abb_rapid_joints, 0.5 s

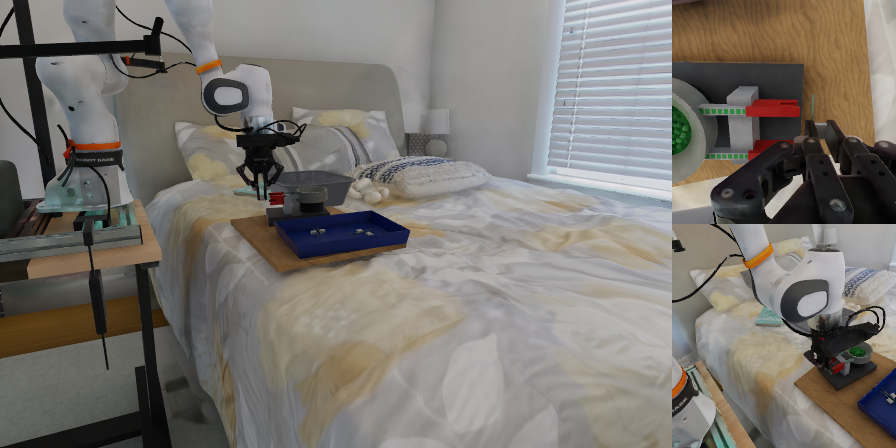R joints -29 12 13 -152 -14 165 -85, 410 -96 107, 2 -1 -100, -99 15 -2, 15. Camera 164 -1309 344, 35 90 -25, 93 -36 0
MoveAbsJ [-28.9,12.4,13.0,-152.3,-13.5,165.2,-85.2], vmax, fine, tool0;
g_MoveTo 15.4;

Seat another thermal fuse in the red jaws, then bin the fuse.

MoveAbsJ [-28.4,13.5,12.7,-150.4,-13.9,164.4,-84.8], vmax, fine, tool0;
g_MoveTo 0.4;
